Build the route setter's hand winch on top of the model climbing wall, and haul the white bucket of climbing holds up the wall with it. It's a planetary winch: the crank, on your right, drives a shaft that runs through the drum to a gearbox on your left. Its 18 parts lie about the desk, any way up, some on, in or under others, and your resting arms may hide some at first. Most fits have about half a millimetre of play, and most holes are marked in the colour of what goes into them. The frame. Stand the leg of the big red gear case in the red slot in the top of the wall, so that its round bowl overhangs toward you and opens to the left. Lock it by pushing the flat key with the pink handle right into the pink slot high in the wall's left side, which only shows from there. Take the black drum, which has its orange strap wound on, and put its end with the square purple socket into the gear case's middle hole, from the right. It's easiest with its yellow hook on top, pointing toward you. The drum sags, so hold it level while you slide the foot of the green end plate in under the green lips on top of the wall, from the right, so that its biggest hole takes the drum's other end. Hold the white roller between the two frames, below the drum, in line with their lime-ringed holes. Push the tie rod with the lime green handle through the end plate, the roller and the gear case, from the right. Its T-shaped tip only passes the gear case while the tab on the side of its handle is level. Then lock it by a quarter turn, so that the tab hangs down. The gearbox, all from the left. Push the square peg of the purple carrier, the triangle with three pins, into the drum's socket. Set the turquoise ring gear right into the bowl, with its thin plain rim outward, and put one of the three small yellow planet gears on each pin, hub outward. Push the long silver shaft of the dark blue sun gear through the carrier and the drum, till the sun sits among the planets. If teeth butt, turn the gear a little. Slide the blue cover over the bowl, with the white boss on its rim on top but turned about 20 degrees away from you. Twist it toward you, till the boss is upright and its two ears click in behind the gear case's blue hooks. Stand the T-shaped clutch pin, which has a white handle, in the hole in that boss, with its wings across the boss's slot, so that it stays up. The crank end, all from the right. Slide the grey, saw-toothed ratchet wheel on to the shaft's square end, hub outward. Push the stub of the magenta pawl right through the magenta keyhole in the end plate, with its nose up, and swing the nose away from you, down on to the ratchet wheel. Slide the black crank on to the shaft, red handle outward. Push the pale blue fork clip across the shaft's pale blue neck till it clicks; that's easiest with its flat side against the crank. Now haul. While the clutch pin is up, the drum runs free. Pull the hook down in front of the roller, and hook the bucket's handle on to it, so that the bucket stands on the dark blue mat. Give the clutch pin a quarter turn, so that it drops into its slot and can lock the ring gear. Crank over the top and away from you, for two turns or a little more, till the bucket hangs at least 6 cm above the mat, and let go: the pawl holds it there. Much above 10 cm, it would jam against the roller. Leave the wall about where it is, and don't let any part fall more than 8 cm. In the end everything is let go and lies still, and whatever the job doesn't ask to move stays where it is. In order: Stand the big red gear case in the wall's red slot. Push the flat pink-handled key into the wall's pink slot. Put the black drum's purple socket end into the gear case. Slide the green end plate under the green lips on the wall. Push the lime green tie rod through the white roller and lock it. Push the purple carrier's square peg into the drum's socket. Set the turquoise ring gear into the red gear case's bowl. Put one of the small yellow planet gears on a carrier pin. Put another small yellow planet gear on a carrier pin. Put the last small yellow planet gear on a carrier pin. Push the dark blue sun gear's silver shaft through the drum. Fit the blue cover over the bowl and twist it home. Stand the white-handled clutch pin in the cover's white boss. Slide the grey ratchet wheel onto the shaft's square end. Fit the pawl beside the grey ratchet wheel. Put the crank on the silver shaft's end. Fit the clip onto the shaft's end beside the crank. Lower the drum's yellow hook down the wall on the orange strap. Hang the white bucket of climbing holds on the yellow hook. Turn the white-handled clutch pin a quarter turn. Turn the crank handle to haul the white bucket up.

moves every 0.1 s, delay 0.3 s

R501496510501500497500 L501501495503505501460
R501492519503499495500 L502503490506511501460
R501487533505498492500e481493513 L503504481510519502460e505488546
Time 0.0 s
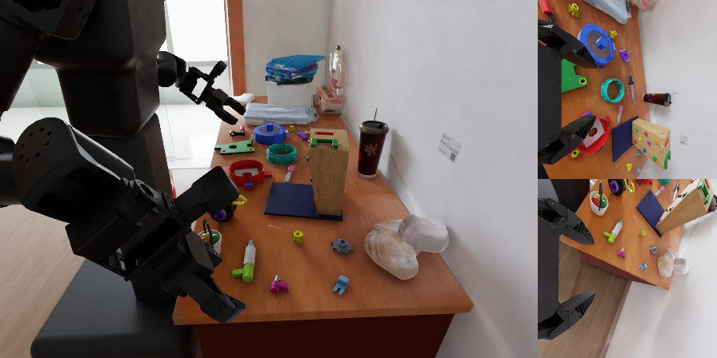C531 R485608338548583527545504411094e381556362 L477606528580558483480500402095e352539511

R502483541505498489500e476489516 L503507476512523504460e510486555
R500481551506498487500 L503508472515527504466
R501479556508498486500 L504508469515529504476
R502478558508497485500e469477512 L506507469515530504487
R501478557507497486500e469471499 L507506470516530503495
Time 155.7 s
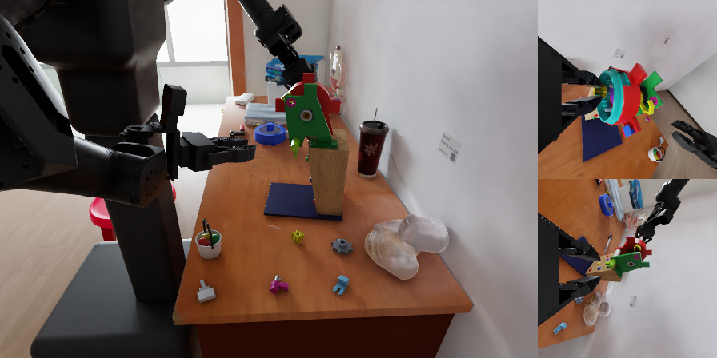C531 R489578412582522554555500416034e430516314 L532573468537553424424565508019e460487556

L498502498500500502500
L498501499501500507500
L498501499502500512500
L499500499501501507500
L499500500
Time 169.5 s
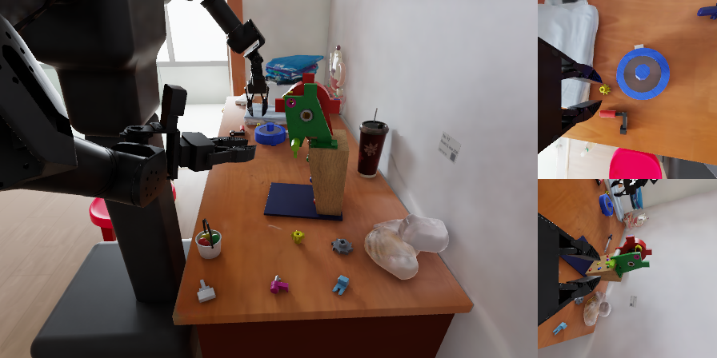C531 R489578412582522554555500416034e430516314 L485622592499600501401499490038e433496571

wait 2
L501499500500494500495
L501499500500488500495
L502499499500480500495
L503499499500474500500
L503499499499470499500
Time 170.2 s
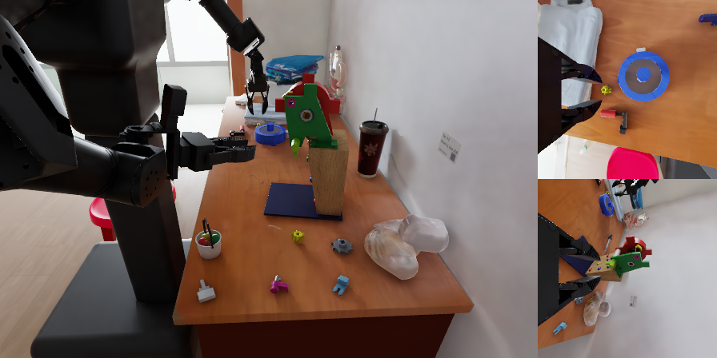C531 R489578412582522554555500416034e430516314 L485621593499600501401500483036e432495571

L503499499499468499500
L501500500500468500500
L502500500500468500500
L503500500500468500500
L503499502500467500500
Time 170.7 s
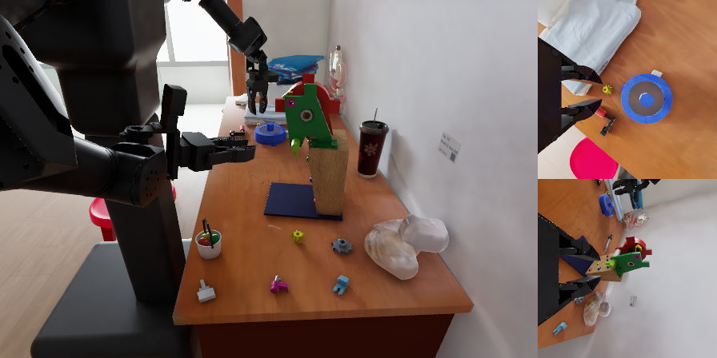C531 R489578412582522554555500416034e430516314 L485620593500600500424500435033e431496571

L503499502500467500500
L503500503500468501500
L503500503500468501500
L502500503500467500500
L501500503500467500500
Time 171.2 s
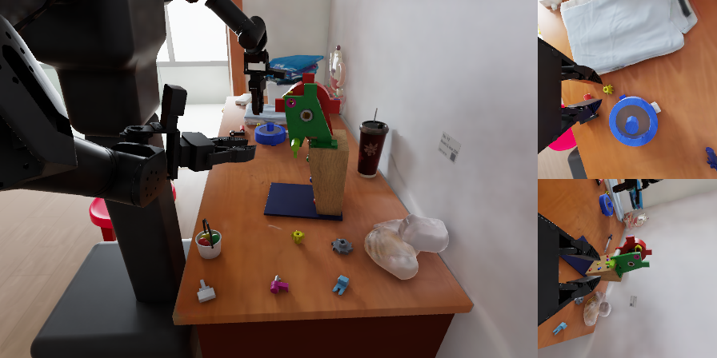C531 R489578412582522554555500416034e430516314 L485620593500600499476499403033e435497570

L501500503500467501500
L502500503500471501500
L502500504501474501500
L501500502501481501500
L501500501500487500500
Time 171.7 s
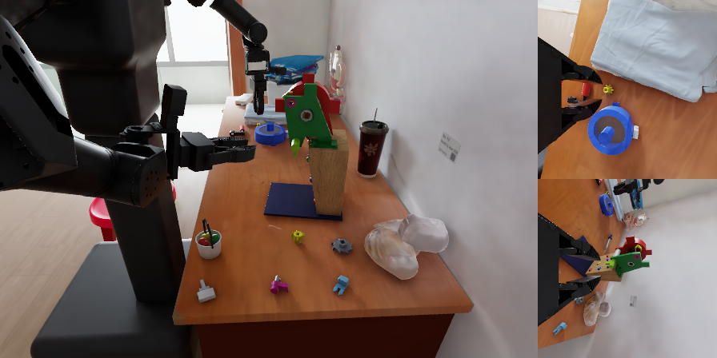C531 R489578412582522554555500416034e430516314 L486620594500600498536498407033e439500568

L501500501500493499500
L500500502
hold
L502500498
L502500499
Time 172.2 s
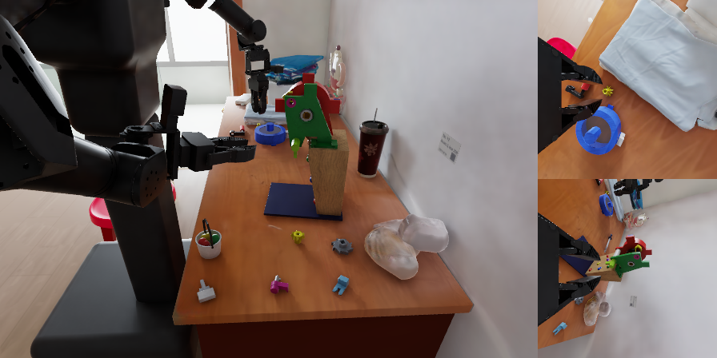C531 R489578412582522554555500416034e430516314 L486620595500600499559499419033e439501568

L502500499
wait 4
L501507500
L501514500500498500500
L499520500
L497524501500498501500
L497521501
L495517502
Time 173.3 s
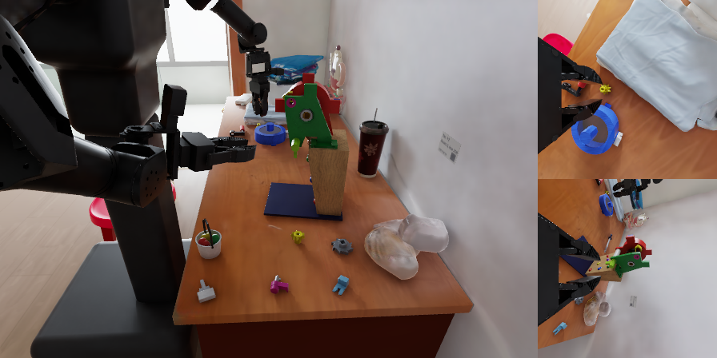C531 R489578412582522554555500416034e430516314 L488624594501600498560498420033e441503567

L496515502
L497515501
L497513501
L497512502
L497507502
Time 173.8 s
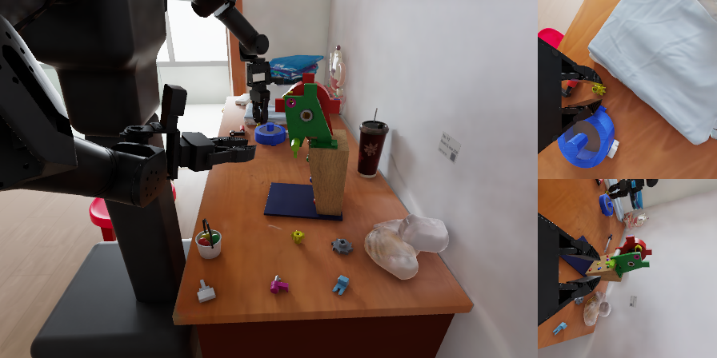C531 R489578412582522554555500416034e430516314 L488633594501600498562498421033e446509564

L497503501
L497501501
L497501501
L497501501
L497501501
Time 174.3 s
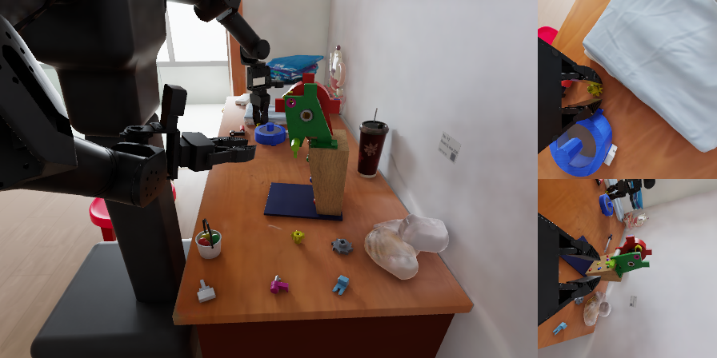C531 R489578412582522554555500416034e430516314 L488636594501600498562498421033e449512562

L497501501
L497501501
L497501501
L497501501
L497501501
L497501501
L497501501
L497501501501500501494
L497501501501500501494
L498501500500500501487
L498501500500500500487
L499501499500500500487
L499501498500500500487
L500501499500500500487
L500500498499500500489
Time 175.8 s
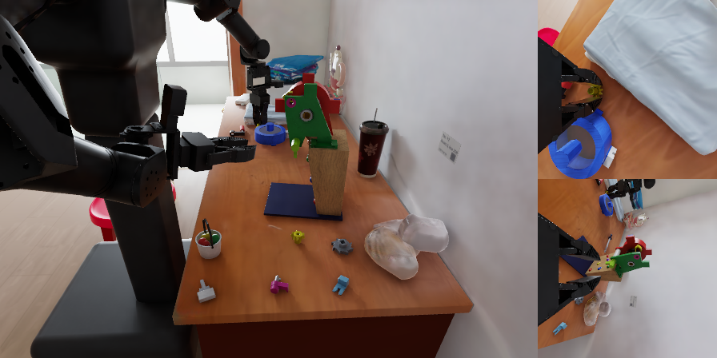C531 R489578412582522554555500416034e430516314 L487636595500600499562499422025e449512562

L500500497499500500489
L500501497500501500490
L500501497500501500490
L500501498499500500494
L500501498499500500494
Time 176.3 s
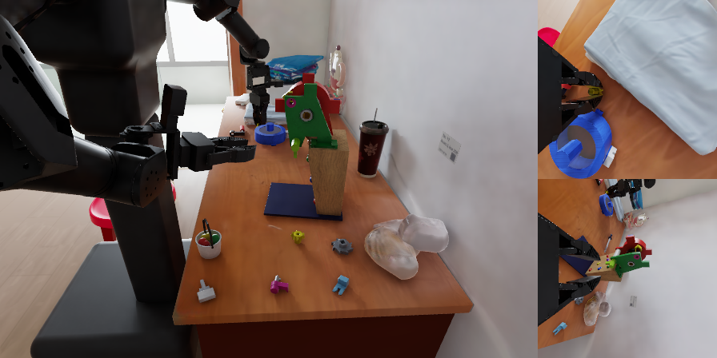C531 R489578412582522554555500416034e430516314 L487636595500600499562499422017e448512562

L499501498500500501494
L500501498500500501504
L500501498
L499501498
L499501498
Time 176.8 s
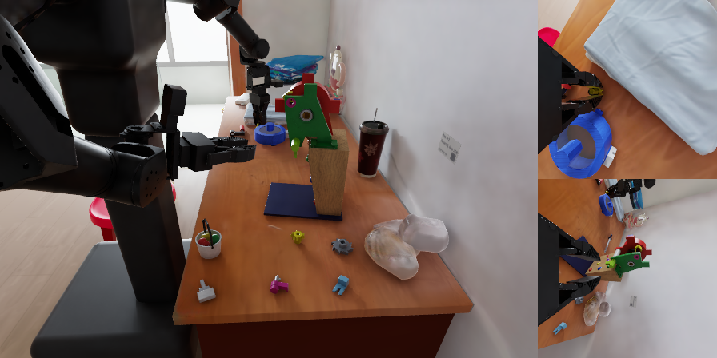C531 R489578412582522554555500416034e430516314 L487636595500600499562499422017e448512562

L500500498
L500500498
L499501498
L499501498
L500500498
L500500498
L499501498
L499501498
L499492498
L499483498
L504471491497502498500
L508464483494504496500
L515462466487507493500
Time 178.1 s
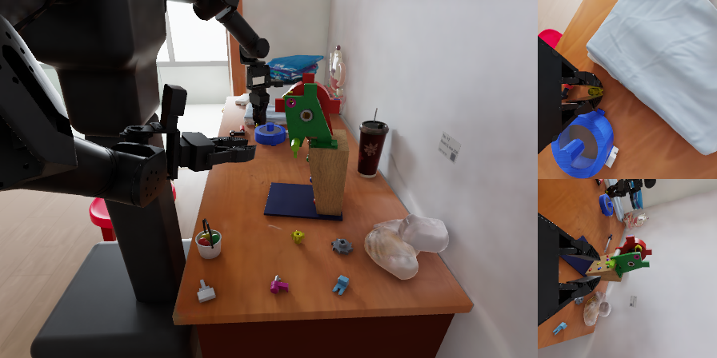C531 R489578412582522554555500416034e430516314 L486634594499600499562500422017e447510563

L520462453482509491500
L522466445480510490500
L522469444480511490500
L520471444480512490500
L520471444480512490500
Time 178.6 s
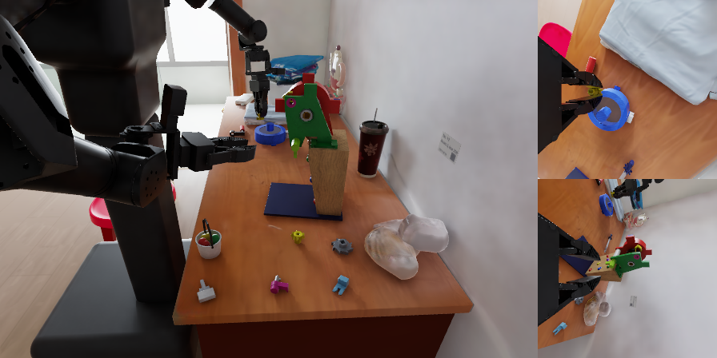C531 R489578412582522554555500416034e430516314 L490618579507597478552478417017e439501569

L518472444480511491500
L518472444480512491500
L518472444480512491500
L517473444481512491500
L516474444481512491500
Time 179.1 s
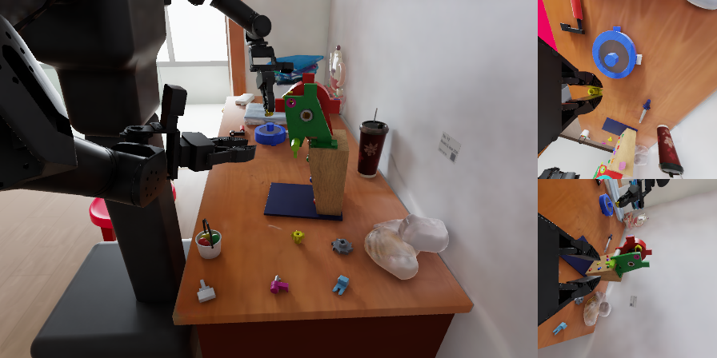C531 R489578412582522554555500416034e430516314 L500603550514580442528441425017e439498568

L516474444480512491500
L515475444480513492500
L515475445481513492500
L516475445481512491500
L515475446481511491500
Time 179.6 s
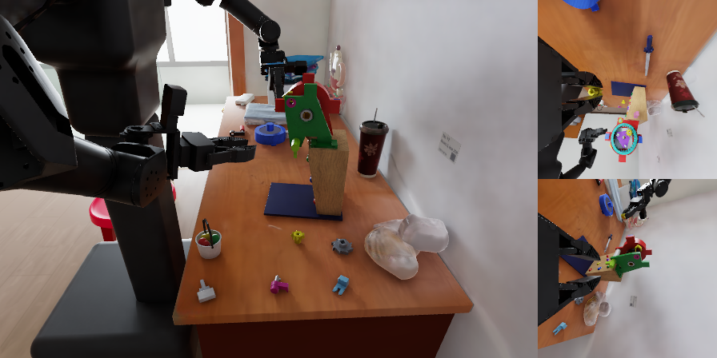C531 R489578412582522554555500416034e430516314 L509589521510551414501414449017e448499564

L515476446481511492500
L515476446481512492500
L513479450484510493500
L511483456486508494500
L506489468491505496500e511514483
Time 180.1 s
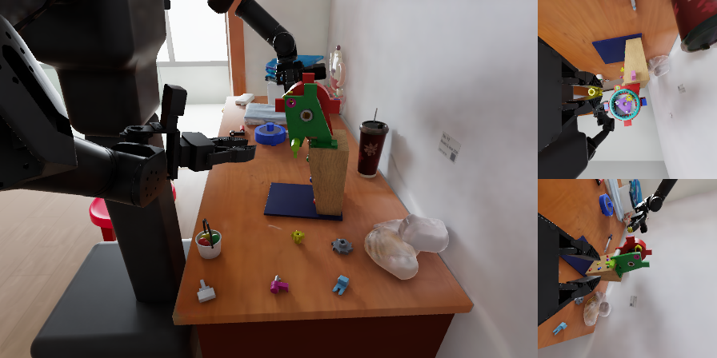C531 R489578412582522554555500416034e430516314 L517575492495516401479403485017e462505554

L502495475496503498500
L502497488
L501498495
hold
hold
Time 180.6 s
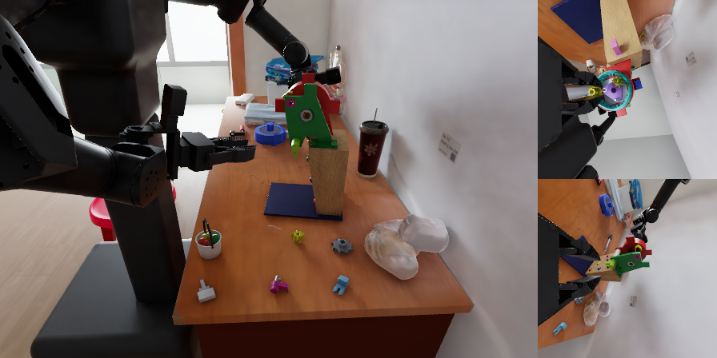C531 R489578412582522554555500416034e430516314 L520569475485500401471404504017e469511544

hold
L500500497499497499500
L499501495498495497500
L497501497498497498500
L498500499
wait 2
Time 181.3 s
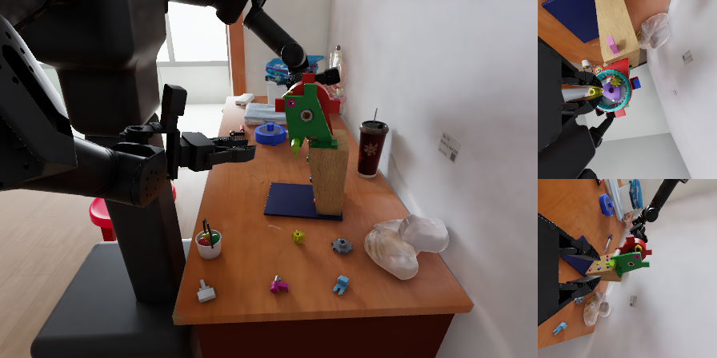C531 R489578412582522554555500416034e430516314 L520569473489499401468405505017e468512546

hold
L500500497
L500500494500501500500
L499500493
L499499493
L499500495
L499499495
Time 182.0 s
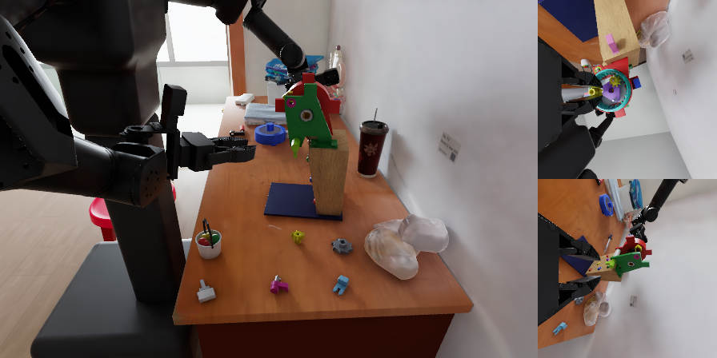C531 R489578412582522554555500416034e430516314 L520569472489498401468405505017e468512546

L498499495
L498499496
L499499496
L499499495
L499499495
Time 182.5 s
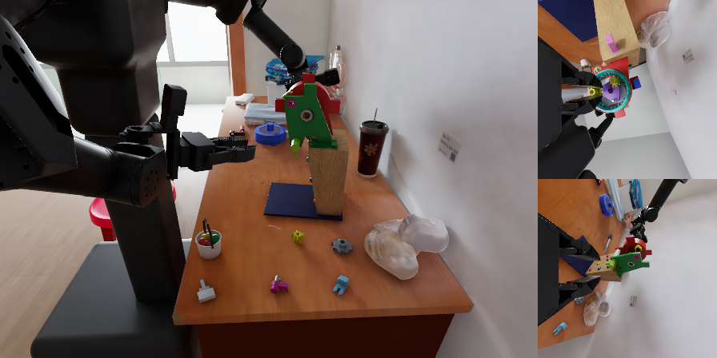C531 R489578412582522554555500416034e430516314 L520569471489498401468405505017e468512545

L499499496
L499499496
L499499495
L499499495
L499499496
L499499496
L499499496500502506500
L500500496501502511500
L500500496501501508500
L499500496501501504500
L498500496500501498500
L498500496499501493500
L497499496498501489500
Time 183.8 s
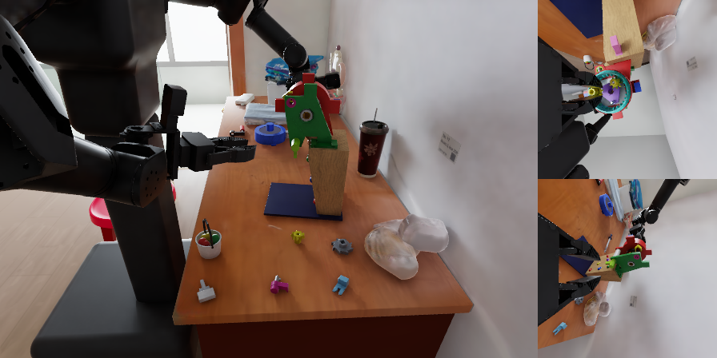C531 R489578412582522554555500416034e430516314 L520570471489498401478402504017e470512544

L497498496498501487500
L497498496498501489500
L497497496498501491500
L498498496499501496500
L499498496500501502500
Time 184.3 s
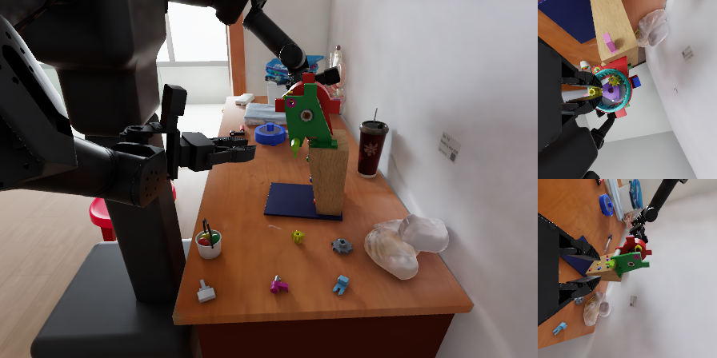C531 R489578412582522554555500416034e430516314 L520569471488498401463407506017e468512546

L499499496500501508500
L499500496501501511500
L499500496501501507500
L499499496
L499499496
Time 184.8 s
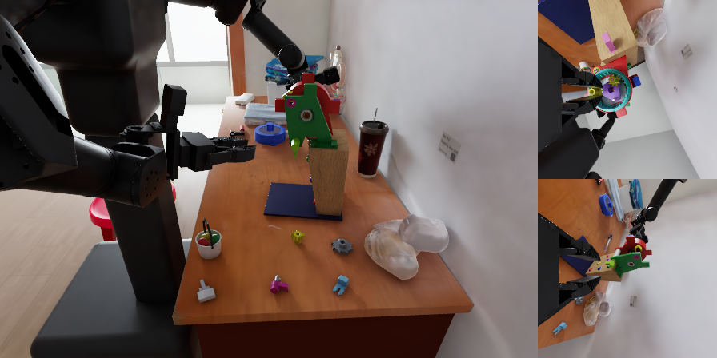C531 R489578412582522554555500416034e430516314 L520569471489498401467406506017e468512546

L499499496
L499499496
L499499496
L499499496
L499499496
L499499496
L499499496
L499499496
L499499496
L499499496
L499499496500501505500
L500500496501501510500
L500500496501501508500
L499500496500501504500
L498500496499501498500
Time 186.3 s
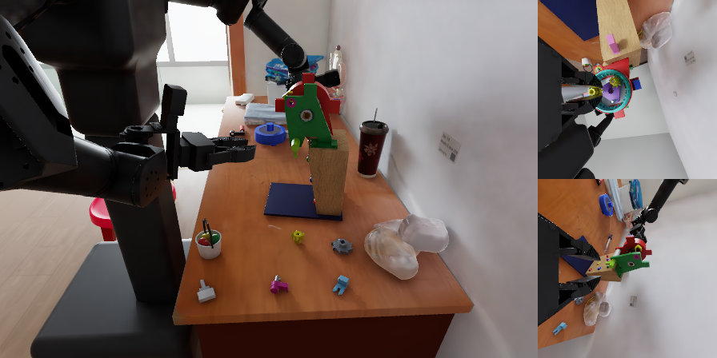C531 R489578412582522554555500416034e430516314 L520570471489498401473404505017e469512545

L498499496499501493500
L497498496498501489500
L496498496498501487500
L497498496498501489500
L497497496498501491500
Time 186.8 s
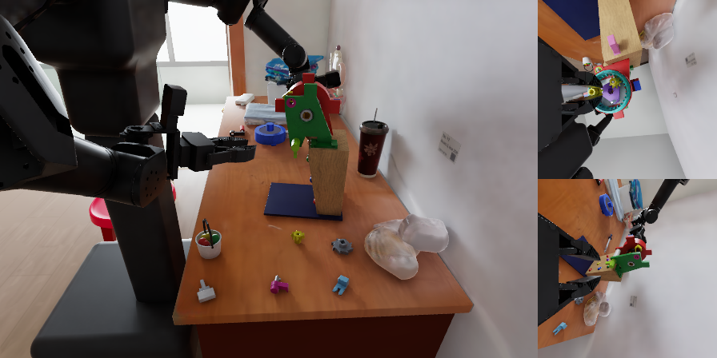C531 R489578412582522554555500416034e430516314 L520570471488498401471404505017e469512544

L498497496499501497500
L499497496500501502500
L499499496500501507500
L500500496501501511500
L500500496501501507500
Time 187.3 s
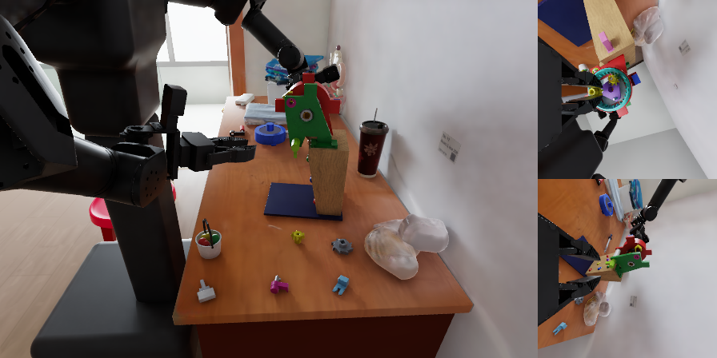C531 R489578412582522554555500416034e430516314 L520569471488498401458409507017e467512547

L499499496
L499499496
L499499496
L499499496
L499499496
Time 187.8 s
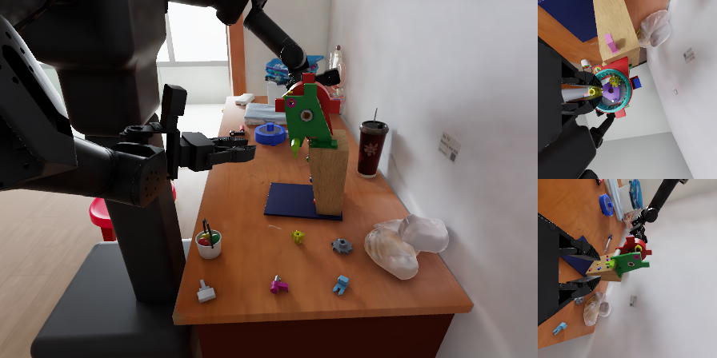C531 R489578412582522554555500416034e430516314 L520569471488498401467406506017e469512545

L499499496
L499499496
L499499496
L499499496
L499499496
L499499496
L499499496
L500499496500501507500
L502499496501501514500
L501500496502501513500
L501500496501501509500
L500500496500500503500
L499500496500500499500
L497499496499501493500
L496499496498501488500
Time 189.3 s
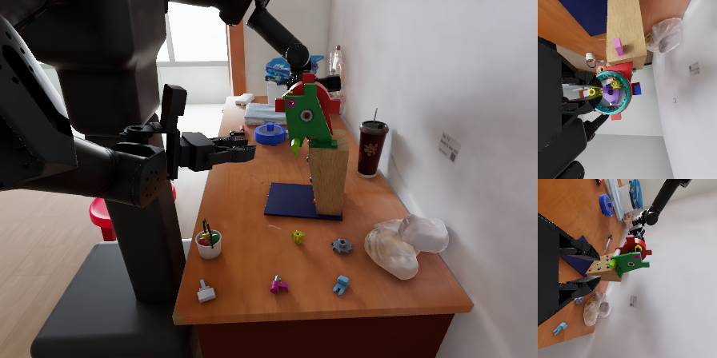C531 R489578412582522554555500416034e430516314 L521570471488498401484401504017e471512542

L496498496497501485500
L495497497497501484500
L495497496498501485500
L496497496498501486500
L497497496498501491500
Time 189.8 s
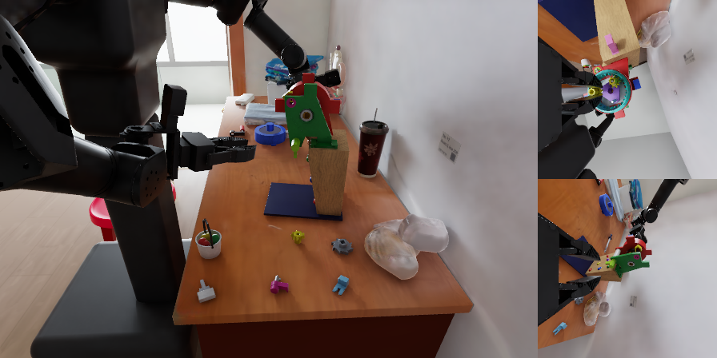C531 R489578412582522554555500416034e430516314 L520569471488498401463407506017e468512545

L498496496498501496500
L499497496499501502500
L499497496500501507500
L500499496501501512500
L500500496501501515500
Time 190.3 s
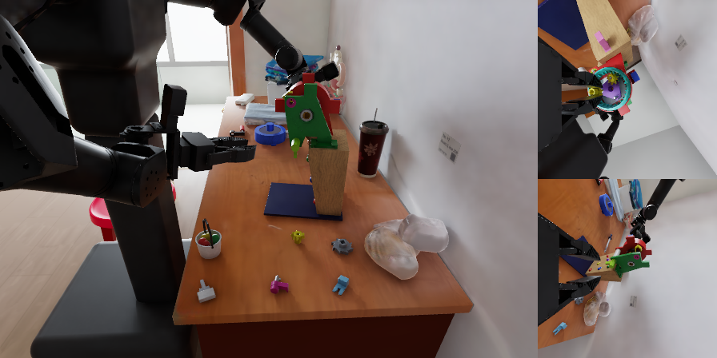C531 R489578412582522554555500416034e430516314 L520569471488499401451413507017e466513548

L500500496501501509500
L499499496
L499499496
L499499496
L499499496
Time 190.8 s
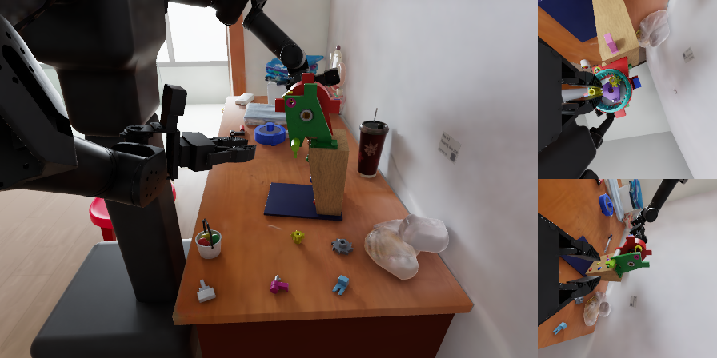C531 R489578412582522554555500416034e430516314 L520569471489498401467406506017e468512545

L499499496
L499499496
L499499496
L499499496
L499499496
L499499496
L499499496
L499499496
L501499496500501507500
L502499496501501514500
L502500496502501513500
L501501496502501509500
L500501496500501503500
L498501496499501498500
L497500496499501492500
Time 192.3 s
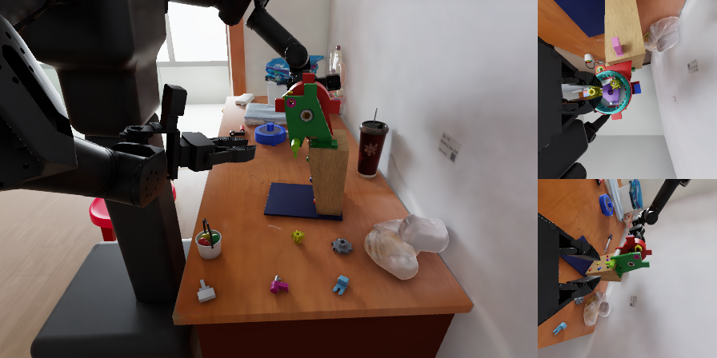C531 R489578412582522554555500416034e430516314 L521570471489498401483402504017e470512542

L495499497498501489500
L495498497498501486500
L494498497498501484500
L495497497497501485500
L495496497497501487500
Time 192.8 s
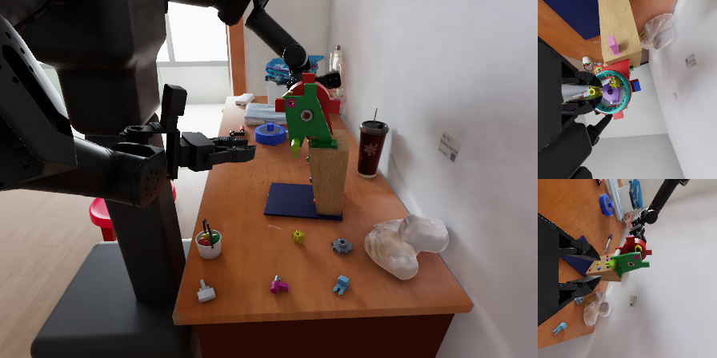C531 R489578412582522554555500416034e430516314 L521570471488498401471404505017e469512544

L497496496498501491500
L498496496499501496500
L499496496500501502500
L501496496500501507500
L501499496501501512500
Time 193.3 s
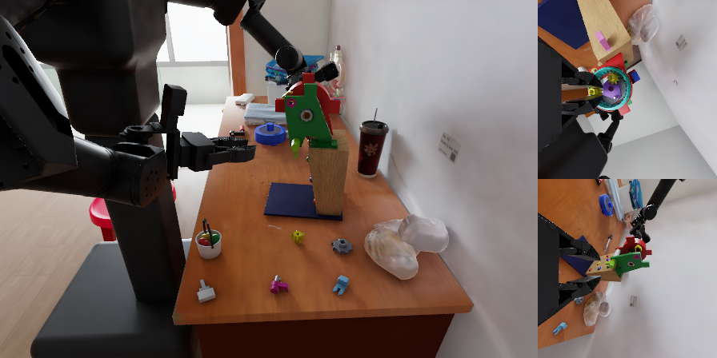C531 R489578412582522554555500416034e430516314 L520569471488498401451413507017e466513548

L501501496501501515500
L501500496501501509500
L500500496
L500499496
L500499496
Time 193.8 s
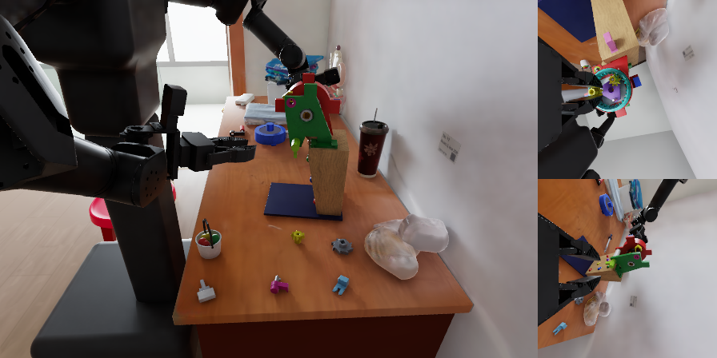C531 R489578412582522554555500416034e430516314 L520569471488498401466406506017e468512545

L499499496
L499499496
L499499496
L499499496
L499499496
L499499496
L499499496
L499499496
L499499496
L500499498
L500499501499501499500
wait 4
L500501501
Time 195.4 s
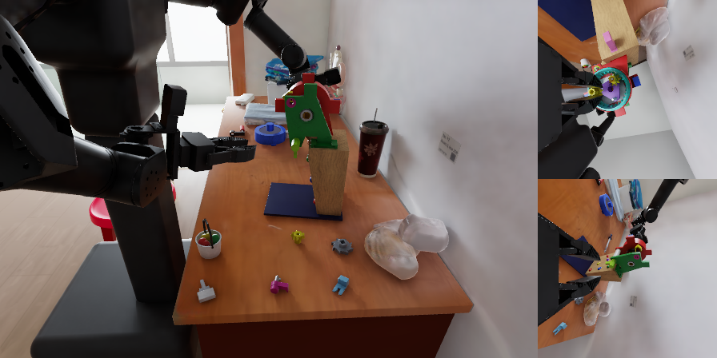C531 R489578412582522554555500416034e430516314 L520569471487497401466406507017e469512545

L500501502
L499501503
L498501503501500500500
L499501503
hold
hold
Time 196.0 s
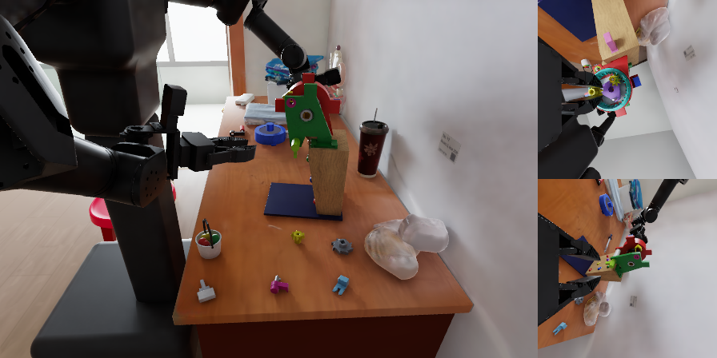C531 R489578412582522554555500416034e430516314 L520569472487497401466406507017e469512545

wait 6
L500501499
L500502498
L500501497
L499501496
L499501495
L499500495
L499500494
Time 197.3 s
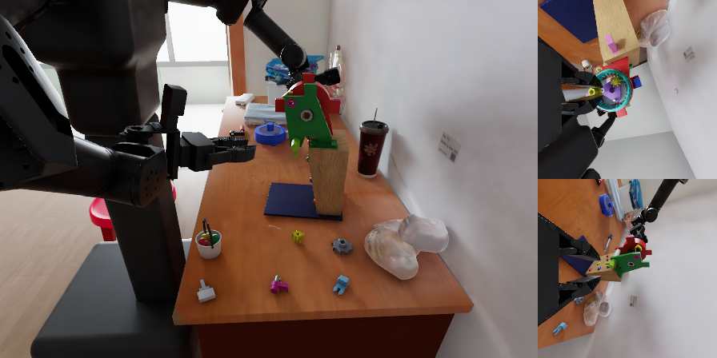C531 R489578412582522554555500416034e430516314 L520570472487498401466406506017e468512545

L499500493
L500499494
L499499496
L500499497
L500499497
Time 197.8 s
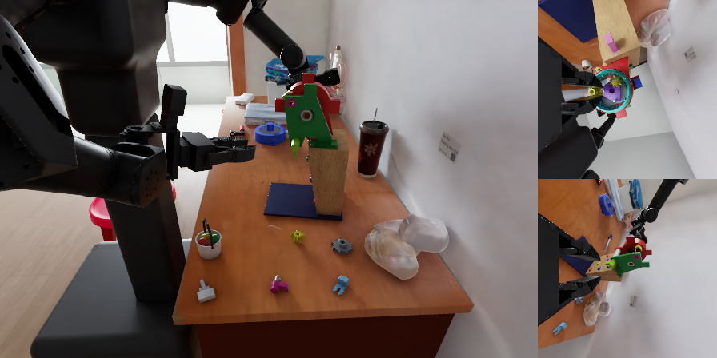C531 R489578412582522554555500416034e430516314 L520570471487499401466406506017e468512545

L500499498
L500499498
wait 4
L501500498501500506500
L501500498501500511500
L501501499502500508500
L501502500502499504500
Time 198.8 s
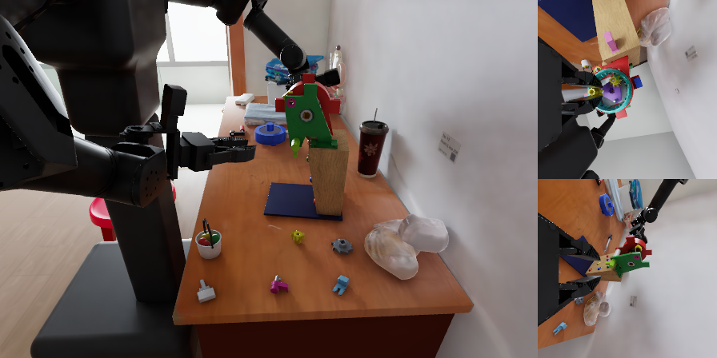C531 R489578412582522554555500416034e430516314 L519570470487498401468405506017e469512545

L500501499500500498500
L499500499499500493500
L498500499499500489500
L498500500499500487500
L498500499499500489500
